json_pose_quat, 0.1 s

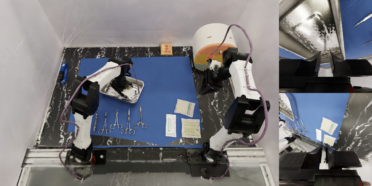R 283 -287 171, 15 42 -89, 1 -91 -42, 13. L 381 156 49, 0 2 -100, -72 69 2, 29. Camera -174 15 944, 50 2 -86, 0 -100 -2
{"right": {"position": [0.283, -0.287, 0.171], "rotation": [0.216, -0.973, 0.011, -0.075], "gripper": 0.013}, "left": {"position": [0.381, 0.156, 0.049], "rotation": [0.002, -0.391, 0.920, 0.011], "gripper": 0.029}}

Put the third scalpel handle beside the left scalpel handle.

{"right": {"rotation": [0.217, -0.973, 0.011, -0.075], "gripper": 0.012}, "left": {"position": [0.379, 0.152, 0.038], "rotation": [0.003, -0.387, 0.922, 0.010], "gripper": 0.030}}
